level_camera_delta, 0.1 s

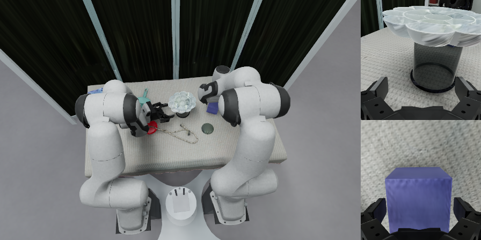R 198 1109 680, 0 100 -2, 95 0 -31, 85. L -81 1118 650, 85 30 42, 46 -5 -89, 85. Camera 1166, -1 89 46, 100 2 0

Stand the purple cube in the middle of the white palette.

R499509505503500500460 L453482504477485517501
